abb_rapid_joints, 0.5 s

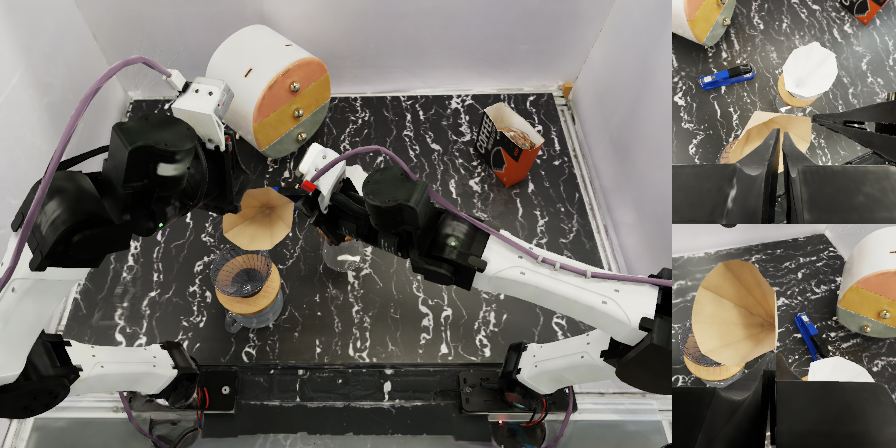R joints 65 72 68 -8 6 -10, 198 63 337, 51 84 -20, 86 -47 20, 0. L joints -53 66 104 -68 -23 -23, 192 131 417, 79 -40 -46, -37 -92 15, 0. Camera -210 -15 952, 52 4 -85, 1 -100 -4
T_ROB_R: MoveAbsJ [64.8,72.1,68.4,-8.0,5.6,-10.2], vmax, fine, tool0;
T_ROB_R: g_MoveTo 0.0;
T_ROB_L: MoveAbsJ [-53.3,65.6,103.5,-68.4,-23.1,-23.3], vmax, fine, tool0;
T_ROB_L: g_MoveTo 0.0;

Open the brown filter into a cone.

T_ROB_R: MoveAbsJ [66.3,81.4,78.1,-19.9,8.8,23.1], vmax, fine, tool0;
